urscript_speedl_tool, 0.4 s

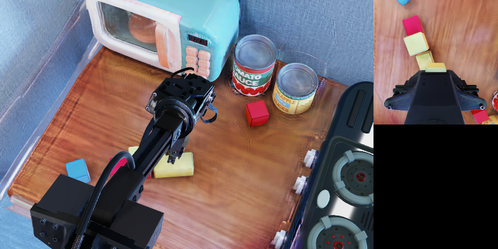R -17 792 380, -19 98 3, 22 1 98, 29. Camera 862, 0 89 46, 100 0 0

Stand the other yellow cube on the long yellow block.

speedl(in_tool([0.022, -0.037, 0.032, 0.10, 0.00, -0.60]), a=5)
rq_move(255)
